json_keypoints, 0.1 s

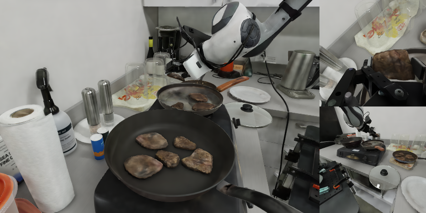R 663 68 243, 81 -23 -54, -45 -83 -32, 72. Camera 257 649 481, 56 -68 -48, -77 -64 1
{"arm": {"points": [566.4, 95.9, 308.2, 684.4, 106.2, 258.2, 642.4, 29.4, 228.7]}}

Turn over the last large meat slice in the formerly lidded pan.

{"arm": {"points": [558.6, 109.0, 316.5, 670.3, 77.1, 276.8, 639.1, 50.0, 244.9]}}
